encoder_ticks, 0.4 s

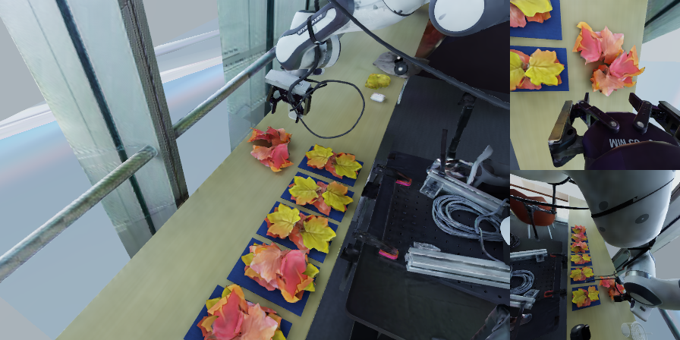R joints -6 53 -15 -82 29 135 53, 703 -201 96, 10 11 -99, 99 2 11, 90. Camera 345 637 682, 37 -64 -68, -87 -50 0
1979,2649,1880,1114,2374,3587,2651,90

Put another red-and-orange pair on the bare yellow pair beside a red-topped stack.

1988,2690,1865,1106,2434,3641,2797,90
